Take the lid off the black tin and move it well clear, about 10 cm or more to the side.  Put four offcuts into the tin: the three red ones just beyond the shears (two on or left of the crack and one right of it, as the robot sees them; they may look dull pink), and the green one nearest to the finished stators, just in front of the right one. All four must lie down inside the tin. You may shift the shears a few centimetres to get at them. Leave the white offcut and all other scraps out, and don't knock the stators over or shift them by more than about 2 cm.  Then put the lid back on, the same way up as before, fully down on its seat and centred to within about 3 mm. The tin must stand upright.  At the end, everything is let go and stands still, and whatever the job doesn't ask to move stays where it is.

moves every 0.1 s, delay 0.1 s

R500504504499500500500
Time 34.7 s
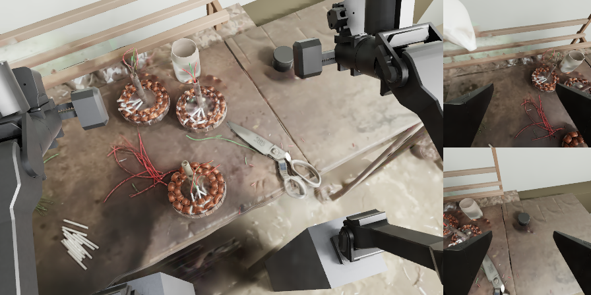C565 R549619364482564575597499524087 L424621331478563575596502527086

R500509508497501499500
R498521519494501498500
R498528528491501498500
R498538537488502498500
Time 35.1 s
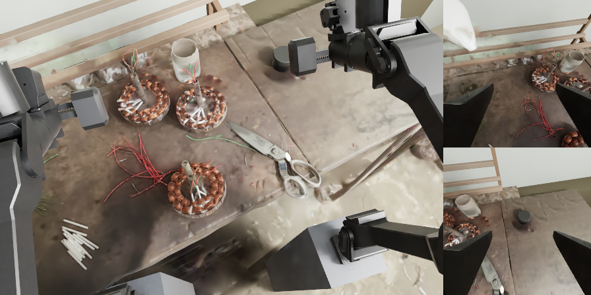C565 R549625369483569571597499524087 L424621331478563575596502527086

R498543542487502497500
R496547543486502497500
R496546544486502497500
R497546544486502497500
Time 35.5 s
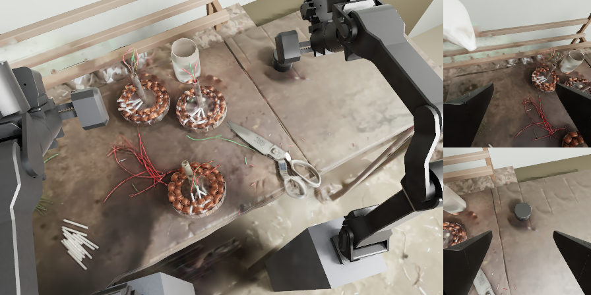C565 R547643386488581557597499522087 L424621331478563575596502527086

R497546544486501497500
R498540539487501498500
R498535533489502498500
R499522522493501499500
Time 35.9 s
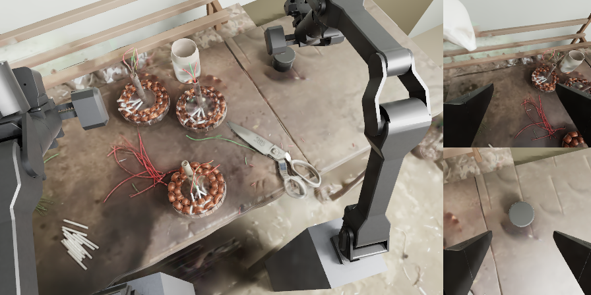C565 R546662402492591540598499521087 L424621331478563575596502527086

R500514514496501499500
R500505507
R500501503
hold
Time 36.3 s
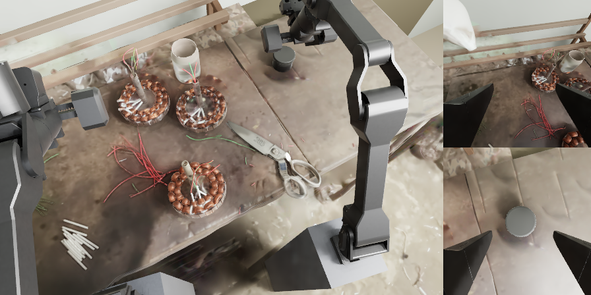C565 R546667407493593535598500520087 L424621331478563575596502527086

hold
R499504502
R499509504
R499518506
R499521507
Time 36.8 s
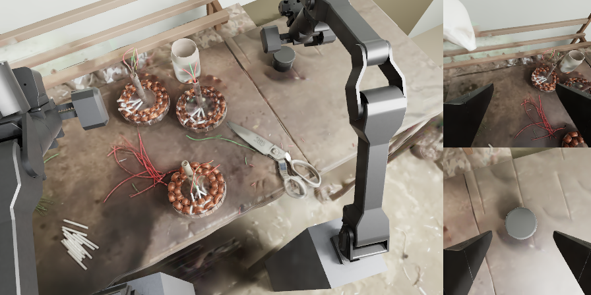C565 R546670408493593535598500520087 L424621331478563575596502527086

R498522508
R498522507
R499518506
R500516505
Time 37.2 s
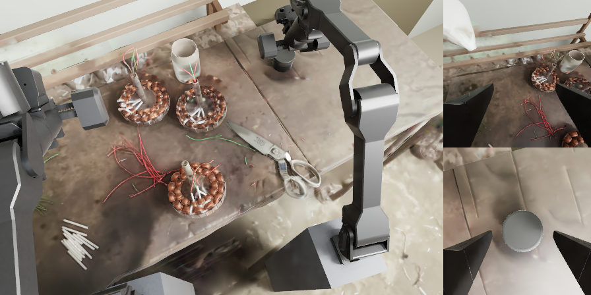C565 R545678411493593535598500520087 L424621331478563575596502527086

R500508503
R500503501
R501500500500500500468
R501500500500500500468
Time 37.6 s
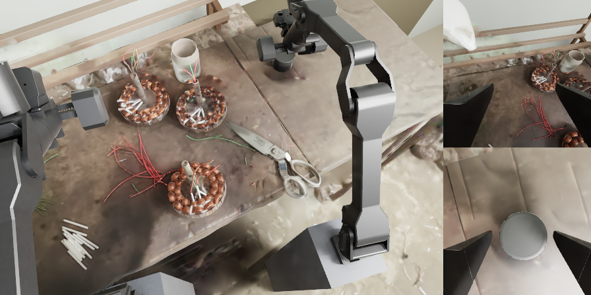C565 R545681412493593535598500520079 L424621331478563575596502527086

R501501499500500500483
R500499500500500500494
R502500500500500500494
R501499501500500500494
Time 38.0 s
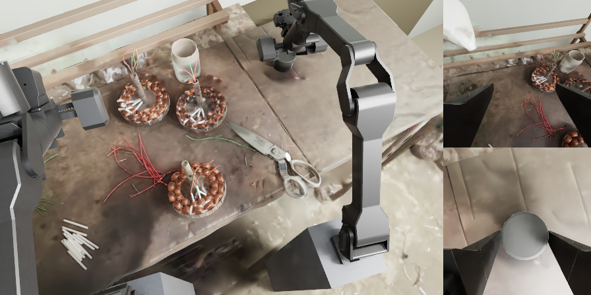C565 R545681412493593535598500520061 L424621331478563575596502527086

R500501500500500500504
hold
hold
hold
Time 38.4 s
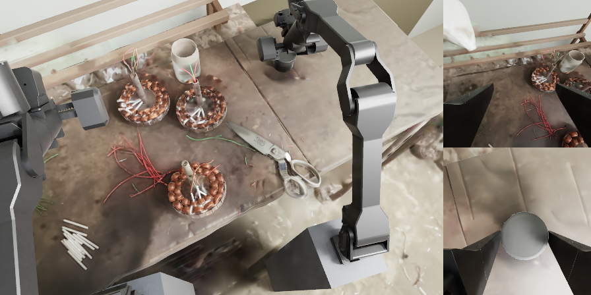C565 R545681412493593535598500520061 L424621331478563575596502527086

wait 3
R500496500
R500489500
R506484501500502500500
R513480501500503500500
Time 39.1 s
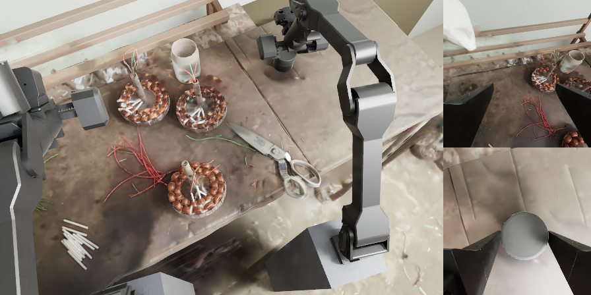C565 R545679412493593535598500520061 L424622331478563575596502527086

R533489503500507500500
R550500504500511500500
R558507505500513500500
R558508505500513500500
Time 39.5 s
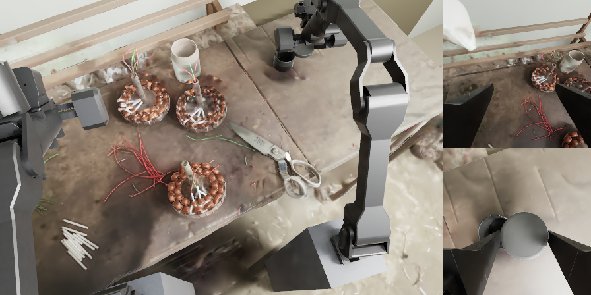C565 R560676413497593536600500509061 L424622331478563575596502527086

R544515503500509500500
R532524502500506500500
R515528501
R505526501
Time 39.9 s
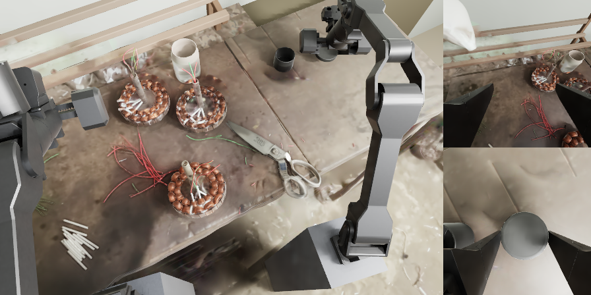C565 R576683414502593536600500496061 L424622331478563575596502527086

R500519500
R499512500
R500505500
R500503500
